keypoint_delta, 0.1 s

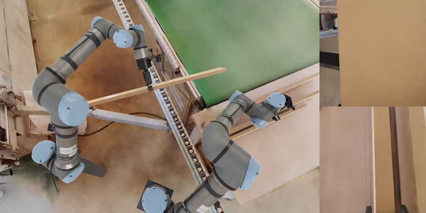R 695 1105 450, 40 91 13, 39 -4 -92, 30. L -53 891 505, 21 64 -74, 17 -77 -62, 78. Camera 1187, 0 91 41, 100 0 0

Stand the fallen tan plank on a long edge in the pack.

R460439497500495513502499504 L500500500493531525507469475
